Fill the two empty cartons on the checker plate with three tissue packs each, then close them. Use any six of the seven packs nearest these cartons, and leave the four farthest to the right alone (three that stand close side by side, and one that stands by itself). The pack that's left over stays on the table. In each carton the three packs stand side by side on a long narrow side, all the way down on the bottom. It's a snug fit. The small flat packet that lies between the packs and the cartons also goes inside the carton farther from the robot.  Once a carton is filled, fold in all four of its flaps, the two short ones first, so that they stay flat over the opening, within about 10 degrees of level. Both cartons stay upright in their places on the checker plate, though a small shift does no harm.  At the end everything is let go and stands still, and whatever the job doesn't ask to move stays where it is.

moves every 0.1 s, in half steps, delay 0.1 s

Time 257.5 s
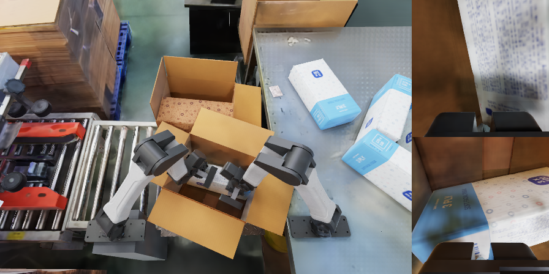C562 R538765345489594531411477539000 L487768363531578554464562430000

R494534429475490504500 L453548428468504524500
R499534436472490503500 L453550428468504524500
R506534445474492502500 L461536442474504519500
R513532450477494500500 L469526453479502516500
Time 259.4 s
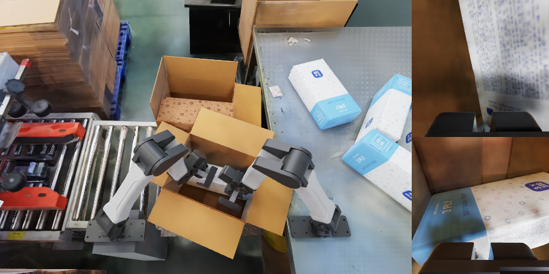C562 R537765342488594531411476538000 L487767363530579553463561430000

R509516476487498500500 L494494489495502506500
R507514477489498498500 L496496491
R510514477489498498500 L499496496
R510514477489498498500
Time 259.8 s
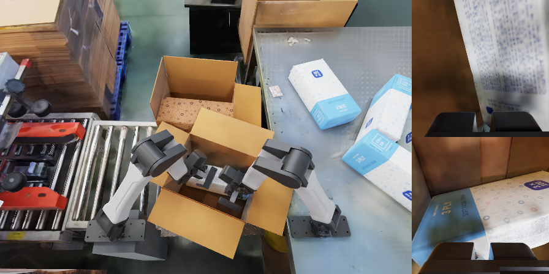C562 R536765342487594531411475538000 L486767362528581551461558428000

R511514479488498497500 L504496502
R511514479489498496500 L505496504
R511514479489498496500 L504496505
R513514480489498496500 L504496505
R513514480489498496500 L504496505
R513514480489498496500 L504496505
R511514479489498496500 L504496505
R513514480489498496500 L504496505
R505496496489498496500 L514498502
R497478512489498496500 L526500498
R517482535488498497500 L526500498
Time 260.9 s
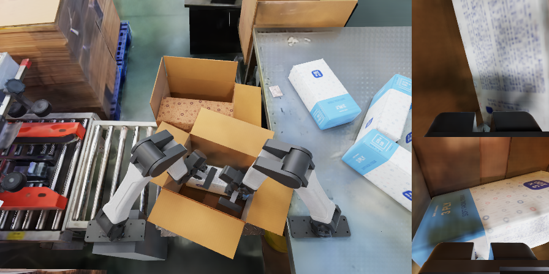C562 R536765342486595528411476538000 L485767361527582551461558428000

R535486553490496497500 L524500499
R543488563496498498500 L524502502
R533504547504498495500 L522500503502498493500
R529522535510500490500 L524500505502498493500
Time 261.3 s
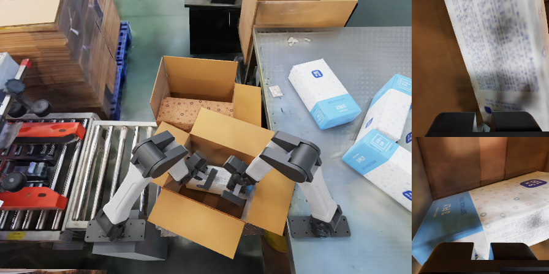C562 R537765345481597518411475539000 L485767360526582551459557429000

R531530521511502484500 L514514492498500497500
R534536509507502482500 L506528481492500499500
R541536501503502480500 L492536473487502502500
R548540497499502478500 L483544468482502506500
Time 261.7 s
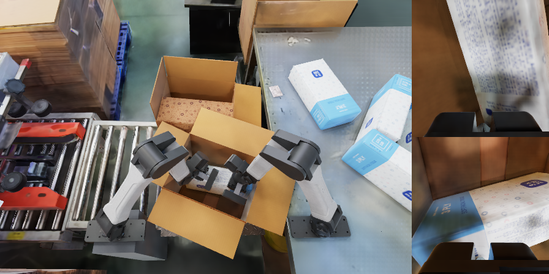C562 R538766345480597517411475538000 L486767360526582551460557428000

R538536494500500483500 L477552460479502509500
R528532491499500486500 L471558452476502511500
R526530485499500486500 L471558452477502510500
R524530479499502486500 L471556452477502510500
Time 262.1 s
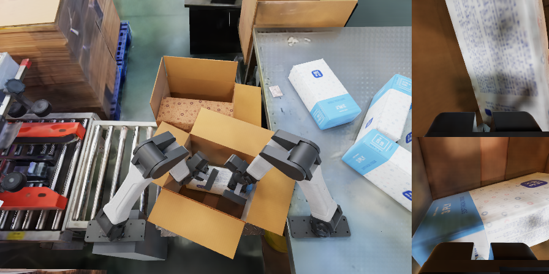C562 R538766345480597517411475538000 L486767360526582551460557428000

R523530475501502484500 L472556453477502510500
R521530469499502486500 L472556453477502510500
R521530464498502487500 L472554453477502510500
R517532457496502488500 L472554453477502510500
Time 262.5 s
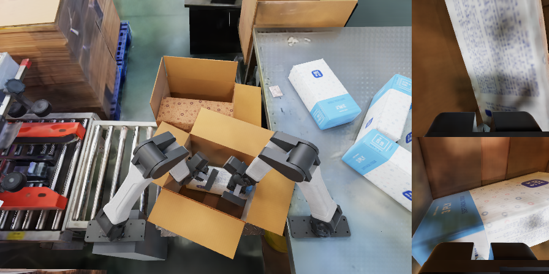C562 R537766344482596519411476537000 L486768359526583550460556428000

R514532452493502490500 L473552455479502509500
R511532444490500490500 L473552455479502509500
R510532447487498492500 L473552455479502509500
R511534452484496492500 L473552455479502509500
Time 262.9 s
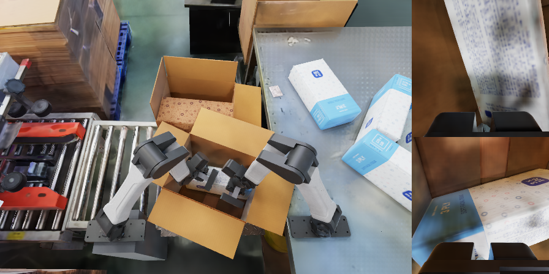C562 R537765344484596524411475538000 L486768359526583550460556427000

R515534461486496491500 L483540468485502506500
R519532466488498491500 L489530478490502503500
R520530470490498490500 L495522486491502502500
R522528473490498490500 L500516493496502501500
R522528473490498490500 L501514494
R520524477493500490500 L503510498499502498500
R517522480494500492500 L507506502
R517520482494500492500 L508502507500502497500
R514518485495500494500 L510498510502502496500
R512516489497500492500 L512494513504502495500
R510514490498500494500 L514492515505502494500
R512514489498500494500 L514492515506502495500
R512514489498500494500 L514492515506502495500
R512514489498500494500 L514492515505502494500
R512514489498500494500 L514492515505502494500
R512514489498500494500 L514492515506502495500
R510514490498500494500 L514492515506502495500
R510514490498500494500 L512492513505502494500
R510514490496500495500 L512494513504500495500
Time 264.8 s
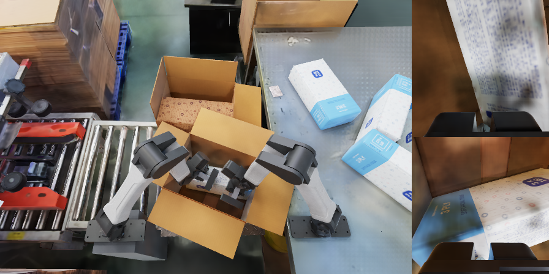C562 R537765344485596525411476538000 L487768360526582550461557428000

R510512490 L510494510505500496500
R510512490495500496500 L508494511
R510512490495500496500 L503494508
R510512490496500495500 L503494508
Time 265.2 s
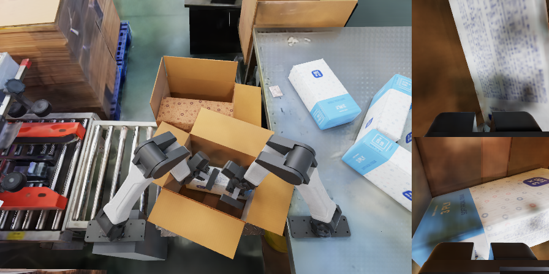C562 R537765344485596525411476538000 L488768360528582550461557428000

R510512490495500496500 L500492507
R510512490495500496500 L499494506
R510514490495500496500 L499494506
R510514490495500496500 L498496504
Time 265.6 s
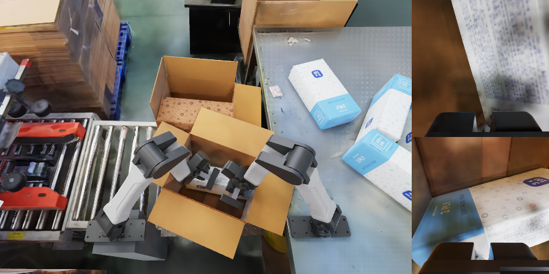C562 R537765344485596525411476538000 L488767361528581551461558428000

R510514490495500496500 L500496503
R510514490495500496500
R510514490495500496500
R510512490495500496500
R510514490495500496500
R509484496495500496500 L498498501
R507454502495500496500 L497498500
R507448502495500496500
R519450526
R528456554 L498498497
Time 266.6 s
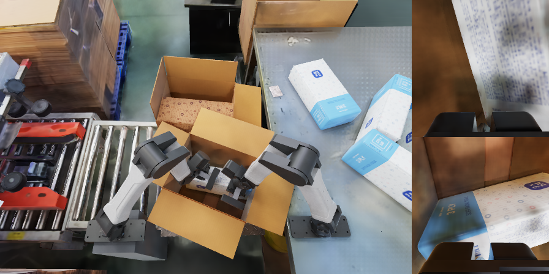C562 R538764341486597520410479538000 L488767361528581551461558429000

R523460563510502500500 L498500497
R513468563514500502500 L498500497
R496476558517498502500 L498500494
R489486551518496504500 L498500494
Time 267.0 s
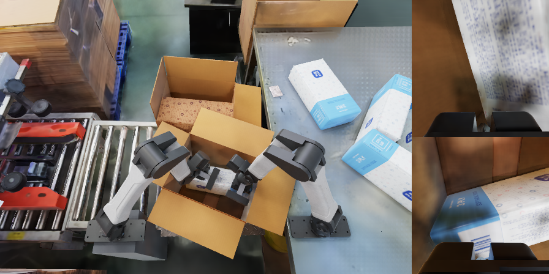C562 R544764344488598516410483541000 L488767361528581552461559429000

R486494548518498504500 L497500492
R486498548518498504500 L497502492
R485494549516500505500 L495502494
R485498549516500505500 L496500495
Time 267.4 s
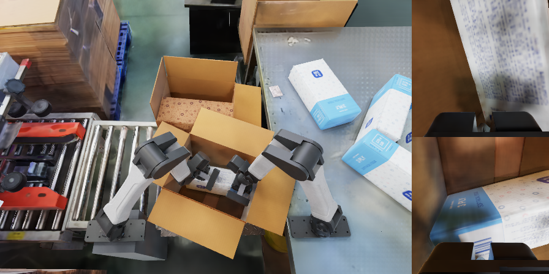C562 R544765344489598516410483540000 L488767360528581552461559429000

R483502548516500505500 L496500495
R482506546516500505500 L496500495
R484508545516500505500
R483508543515500506500 L499500496
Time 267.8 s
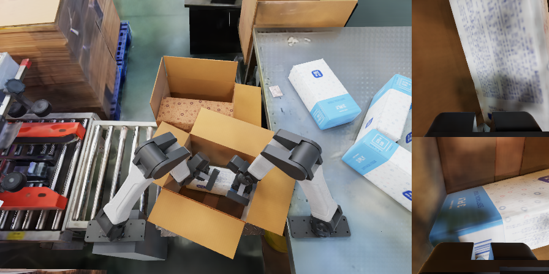C562 R544766344489598517410483540000 L488767360528581552461559429000

R482508539515500506500 L499502496
R482508539513500508500 L499502496
R482508539513500508500 L499502496
R481508537513500508500 L499502496
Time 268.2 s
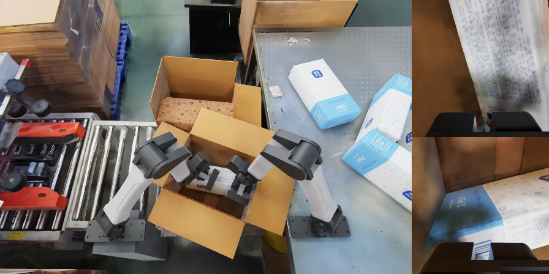C562 R544766345490598518410483539000 L488767360528581552461559429000

R481508537512500506500 L499502496
R481508537512500506500 L499502496
R482508536512500506500 L499502496
R481508537512500506500 L499502496
R482508536510500507500
R481508537512500509500
R481508537512500509500
R482508536510500507500
R482508536510500507500
R481508537512500509500
R500500500500500500500 L500500500
hold
R504494509
R508488517
R508488517
R500470517
R494452519
R493444530509500508500
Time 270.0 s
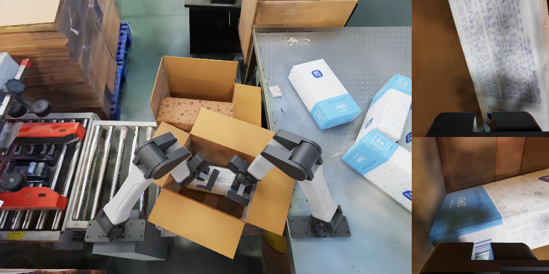C562 R544765344490598517410484539000 L488767360528581552461559429000

R489436548519502516500
R489444558522502516500
R484452568522502513500 L502498503
R478458574524502512500 L502498503
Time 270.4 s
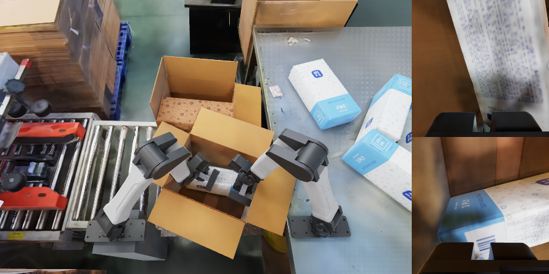C562 R545763342487598513410483540000 L488767360527581552461558429000

R479458571524500509500 L502498503
R478458567524500509500 L502498503
R477458565524502509500 L502498503
R478458564523502507500 L502498503
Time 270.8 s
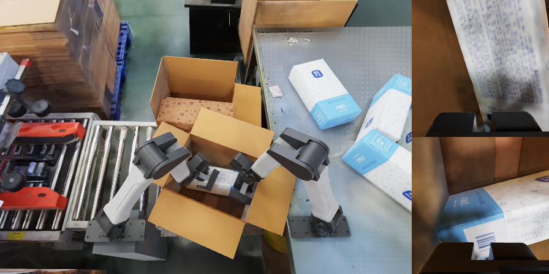C562 R545763344487598514410482540000 L488767360527581552461558429000

R476458564523502507500 L502498503
R476458564523502507500 L502498503
R478460557522502509500 L502498503
R484466545519502506500 L502498503
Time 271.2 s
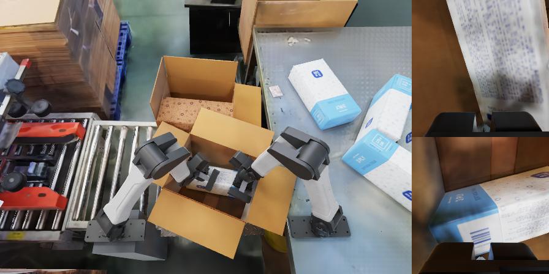C562 R544762347485597516410479539000 L488767360527581552461558429000

R492474529514500502500 L502498503
R496486515508500501500 L502498503
R497490512506500501500 L502498503
R497490512506500501500 L502498503
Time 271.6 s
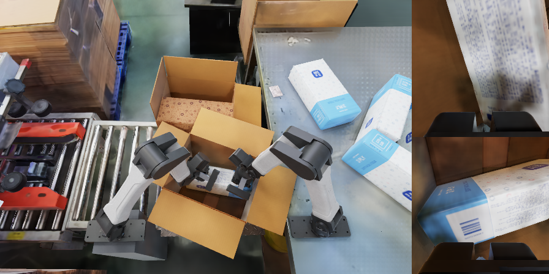C562 R543760350483596520411476538000 L488767360527581552461558429000

R497490512506500501500 L502498503
R497490512506502501500
R497490510
R497492510
R498496507
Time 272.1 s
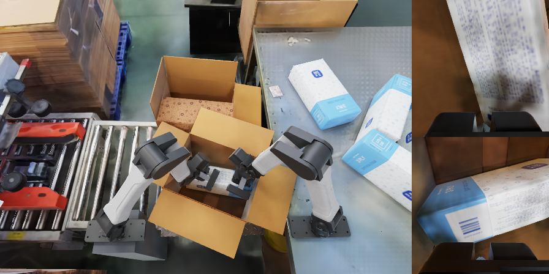C562 R542759350483596522411476538000 L488767360527581552461558429000

R498498504
R498498504
R498498504
R498498504
hold
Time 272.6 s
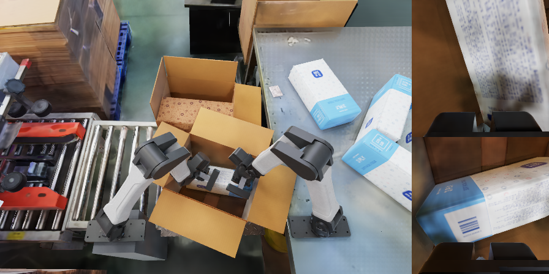C562 R542759351483596523411475538000 L488767360527581552461558429000

hold
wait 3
R498516494499500498500 L500500500502504499500
R497526490 L500500500503508498500
R496528488 L500500500503510498500
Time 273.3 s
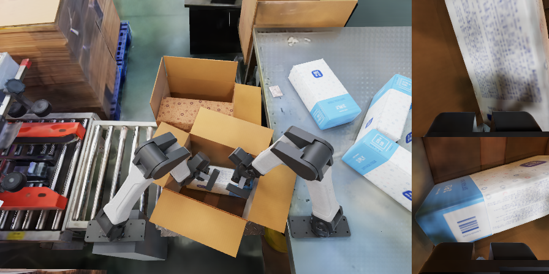C562 R542758351483596523411475538000 L488767360527581552461559429000

R499538488 L500500497502512499500
R502546486 L500502497503514500500
R504550485495498496500 L499502496503514500500
R507552480492496496500 L498502497501512502500
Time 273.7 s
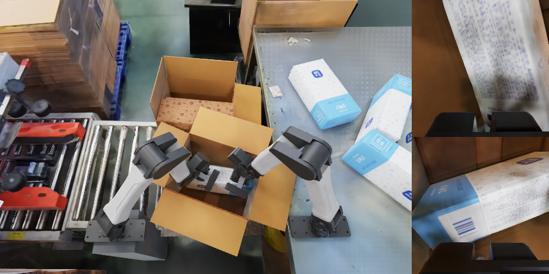C562 R541759353482595527412473538000 L488767360529580552459560431000

R509554476491496494500 L498504497500510500500
R512558473488496494500 L496504498500508500500
R514560472487496492500 L495504496500506500500
R517556470487496492500 L495504496
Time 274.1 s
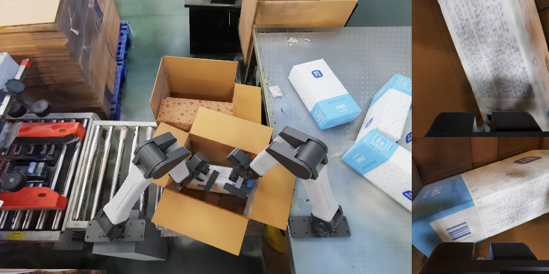C562 R539761354481594529412471538000 L489767360531580551457560433000

R520552467486496491500 L495504496
R523550465486496491500 L495504496
R523550465486496491500 L495504496
R523550465486496491500 L495504496
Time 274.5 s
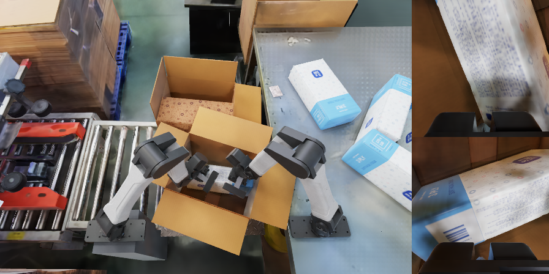C562 R539761354481594529412470538000 L489767360533580551456561434000

R522550463486496491500 L496504498
R523544465486496491500 L496504498
R520530467487496492500 L496504498
R511516474489496496500 L496504498
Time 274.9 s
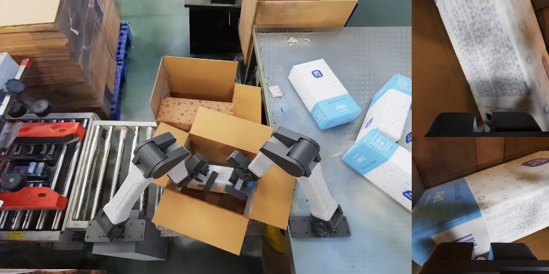C562 R541766353483595527412473538000 L489767360533580551456561434000

R510512477490498497500 L496504498
R510512477490498497500 L496504498
R511510479492498496500 L496504498
R511510482492498496500 L496504498
R511510482492498496500 L496502498
R511508484492498496500 L496502498
R511508484494498495500 L496504498
R509508486495500496500 L496502498
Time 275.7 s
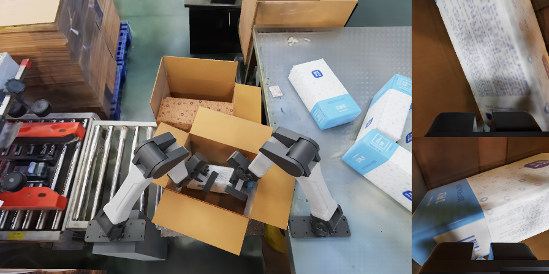C562 R541766352483595526411473538000 L489767360533580551456561434000

R510508487495500496500 L496502498
R510506487495500496500 L496504498
R510506490495500496500 L497502500
R508504491 L497502500
R508504491 L496504498
R507504492 L499502498
R507504492
R505504494
R505504494
R506504495
R508504494
R505504494
R504502495
R505502496
R506502495
R506502495
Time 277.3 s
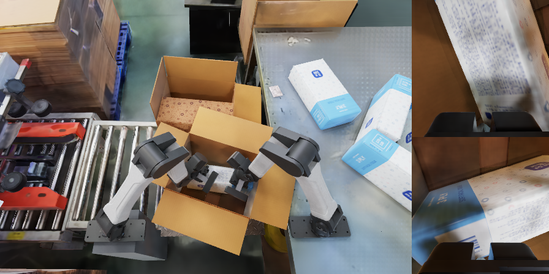C562 R541766352482595525411474537000 L488767360532580551456560434000

R504502495
R505502496
R505502496
R502506506496496498500 L492502503500496500500
R496508515496492498500 L485502506500490500500
R500518500490492497500 L477516493494492502500
R505526486490494497500 L470530480489492506500
R511530479489494496500 L465538471484494509500
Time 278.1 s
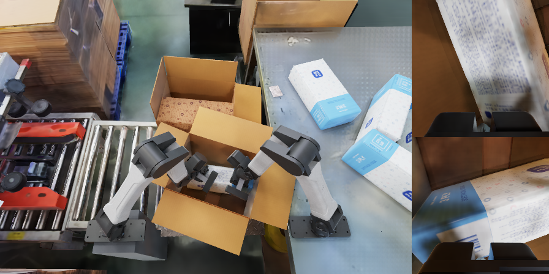C562 R541766352483596522410476536000 L488767360532580551456560433000

R518534471486496495500 L458546461481496512500
R499528473488494501500 L439554453477494520500
R479518476489492508500 L419562446475490527500
R474516472492494509500 L419562446475490527500
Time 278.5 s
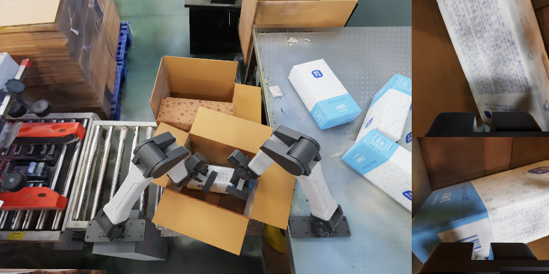C562 R541767352483596521409476535000 L488767360532580550457560432000

R476516465492496509500 L422560446477490525500
R473516458492496509500 L426558448477492525500
R468516451492496509500 L429556449478492524500
R466514445492496509500 L429556449478492524500
R464516439490496510500 L429556449478492524500
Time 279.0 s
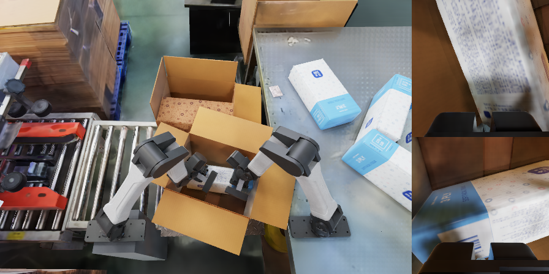C562 R541766351484596522409477535000 L487768359531581550457559432000

R462516436488494511500 L433552451479492521500
R459518433487492512500 L433552451479492521500
R460520440485492514500 L434552452479492521500
R460520450484492515500 L435552454479494521500
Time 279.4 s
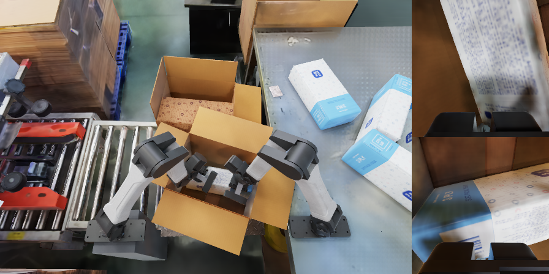C562 R540766348487596524409478535000 L487768359531581550457559431000

R472520466485494514500 L452538466485496516500
R479518476487494512500 L466528475488496511500
R484518479487496510500 L477520483492498509500
R488518484489496508500 L483516488494498505500
R493518488489496508500 L486512488495498504500
R493518488490496507500 L485512486494498505500
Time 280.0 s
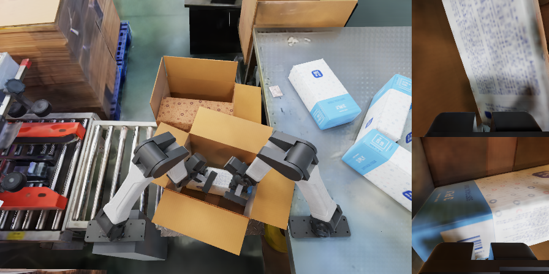C562 R540766347487596524409479535000 L487768359531581550457559431000

R490514493492496509500 L487510492495498504500
R488512497493496508500 L489506496497498502500
R486510501494496509500 L492502499500498503500
R485506506497496510500 L494498502501498502500
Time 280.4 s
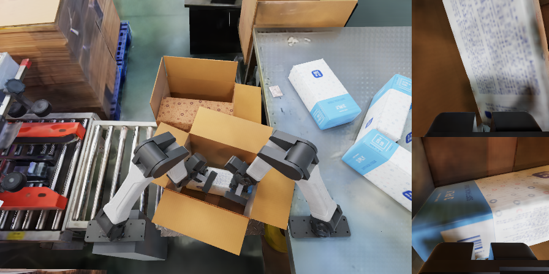C562 R541766347486596523409479535000 L487768359531581550457559431000

R486506508497498510500 L496494505503498500500
R486504511499498508500 L500492507
R487504510499500508500 L500492507
R486502508500500507500 L500492507
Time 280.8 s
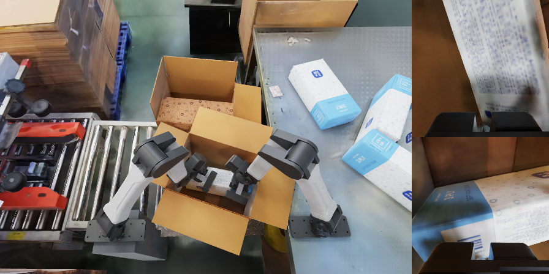C562 R541767348485596522409478534000 L487768359531581550458559431000

R486502508500500507500 L500492507
R486502508502498506500 L500492507
R486502508502498506500 L500492507
R486502508502498506500 L499492506
R486502508502500506500 L499492506
R486502508502500506500 L500492507
R486502508502500506500 L500492507
R486502508502500506500 L501492504
R486502508502500506500 L501492504
